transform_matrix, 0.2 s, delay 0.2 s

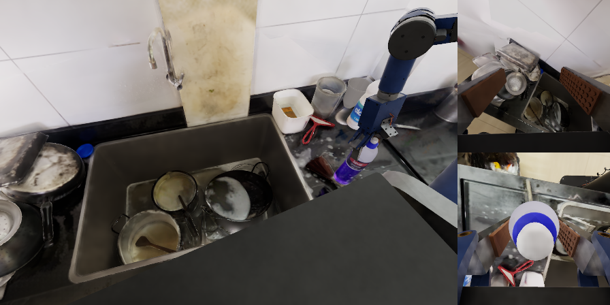R 210 -524 209, -25 -1 -97, -1 100 0, 56. L 328 520 484, 80 -2 -60, 28 -88 40, 75. Base. Head -21 55. Camera 17 -23 730, 54 -21 -81, -38 -93 -1
right matrix: -0.969 -0.014 -0.245 0.210 -0.013 1.000 -0.008 -0.524 0.245 -0.005 -0.969 0.209; gripper: 0.056
left matrix: 0.538 0.275 0.797 0.328 0.482 -0.876 -0.023 0.520 0.691 0.396 -0.604 0.484; gripper: 0.075
base: 0.000 0.000 0.000
head: -0.366 0.961

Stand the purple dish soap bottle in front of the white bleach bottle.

right matrix: -0.970 -0.008 -0.245 0.221 -0.007 1.000 -0.006 -0.546 0.245 -0.004 -0.970 0.209; gripper: 0.015
left matrix: 0.538 0.274 0.797 0.328 0.481 -0.876 -0.023 0.520 0.692 0.396 -0.603 0.484
head: -0.366 0.960
